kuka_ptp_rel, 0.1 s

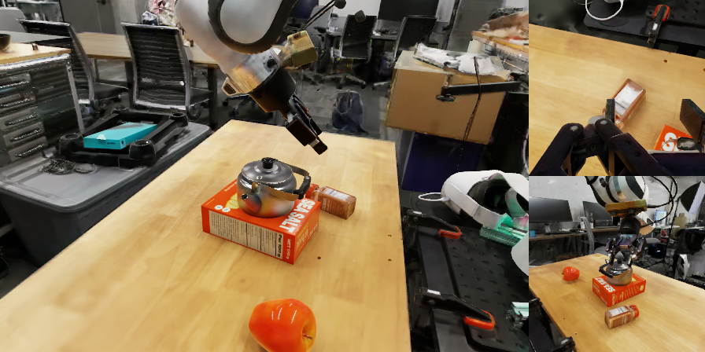R joints 19 23 -19 -111 -11 94 -13, 431 -60 179, -63 -31 -71, -33 94 -11, 59. Camera 346 573 423, 26 -85 -46, -95 -31 4

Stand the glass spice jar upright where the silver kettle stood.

PTP_REL {A1 -1.70, A2 1.53, A3 -0.55, A4 1.95, A5 2.18, A6 -1.51, A7 0.45}
GRIP(65.7)
